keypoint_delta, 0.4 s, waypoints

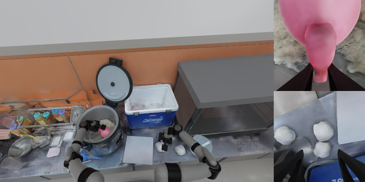R 212 1091 416, -1 100 -6, -97 0 26, 63. L -396 1134 556, 8 100 5, -23 7 -97, 25. Camera 1305, -1 73 68, 100 2 0

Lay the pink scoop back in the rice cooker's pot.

R500500500504500499496500501 L503515506507497521496501473
